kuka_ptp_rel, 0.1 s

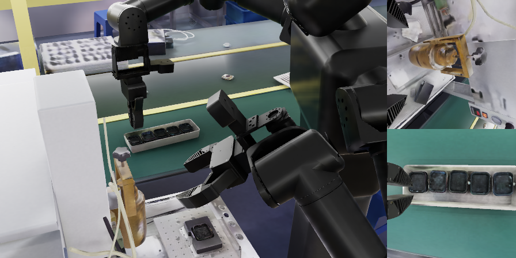R joints 70 -146 -57 -68 60 -73 8, 490 -276 84, 0 1 -100, -41 91 1, 12. L joints 3 48 22 -154 127 62 79, 363 219 231, 80 -15 -58, -17 -99 1, 94. Camera 353 897 765, -3 -86 -51, -100 3 0

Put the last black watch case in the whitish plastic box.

R: PTP_REL {A1 -0.75, A2 -0.61, A3 0.64, A4 1.05, A5 0.49, A6 -1.16, A7 -1.75}
R: GRIP(52.9)
